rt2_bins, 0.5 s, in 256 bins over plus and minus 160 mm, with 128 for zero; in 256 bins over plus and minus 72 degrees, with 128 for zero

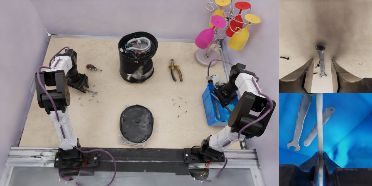R 243 -440 65, 4 -2 -100, 52 -85 3, 7. L 378 303 13, -1 -1 -100, 94 -35 -1, 28. Camera -146 61 956, 46 -6 -88, -4 -100 5

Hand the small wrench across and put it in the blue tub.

0 131 131 114 136 117 130 255 128 128 128 128 128 128 176
